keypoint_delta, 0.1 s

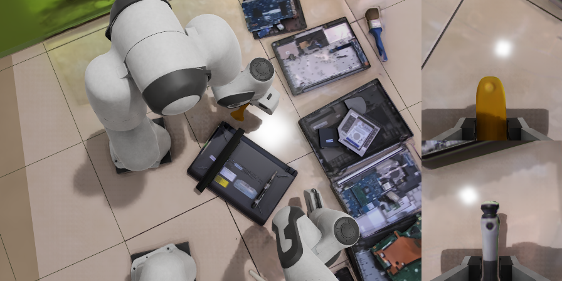R 345 1062 -101, 1 100 2, 19 1 -98, 15. L 132 1046 314, -1 100 0, 84 1 -55, 26. Camera 1123, 0 99 16, 100 0 0

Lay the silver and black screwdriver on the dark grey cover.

R460483523496500482496500512 L457495504494500503513501493
